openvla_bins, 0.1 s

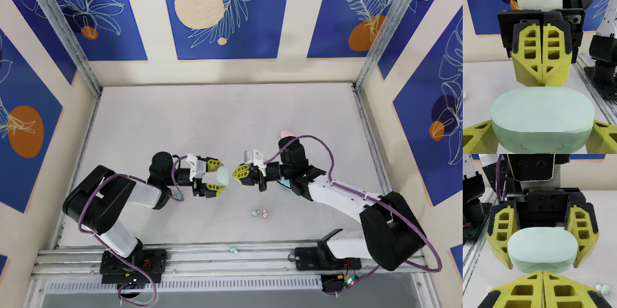R 13 65 869, -97 12 23, 2 -87 50, 0. L -27 75 887, 100 2 2, -1 87 -50, 58. Camera 961, -1 -52 -86

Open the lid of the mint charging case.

125 129 127 128 127 128 0 128 128 128 128 128 128 49
